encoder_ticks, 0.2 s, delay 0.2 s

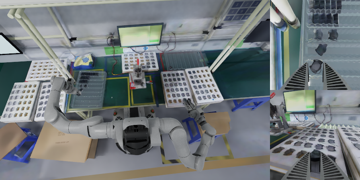R joints -135 -18 46 -92 34 14 57, 302 -508 61, 93 25 -28, 26 -96 0, 25. L joints 45 81 38 -85 -64 77 -19, 478 543 54, 22 -2 -98, -9 -100 0, 41. Camera -167 9 1290, 46 -3 -89, -8 -100 -1
514,1841,2567,1002,2432,2205,2700,25,2559,2967,2485,1083,1322,2928,1827,41

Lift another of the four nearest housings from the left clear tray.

514,1841,2567,1002,2432,2205,2700,20,2572,2964,2481,1082,1311,2921,1841,42
